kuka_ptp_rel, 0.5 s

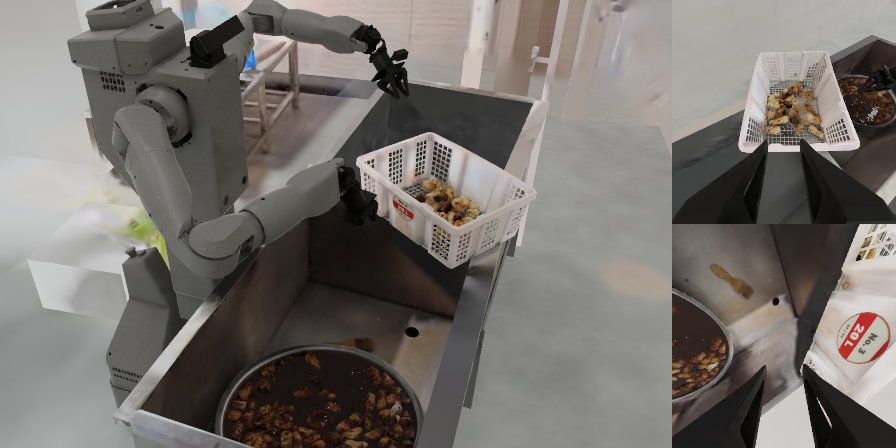R joints -71 -41 84 112 23 -5 64, 541 17 100, 29 35 -89, 35 83 44, 42. L joints 68 104 -66 -116 80 35 24, 511 447 313, 66 -43 -61, -55 -84 -1, 39. Camera 968 -1457 1149, -28 78 -56, 94 34 0

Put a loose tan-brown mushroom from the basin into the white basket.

R: PTP_REL {A1 2.43, A2 -3.64, A3 3.11, A4 0.11, A5 0.98, A6 1.79, A7 0.46}
R: GRIP(42.5)
L: GRIP(40.1)
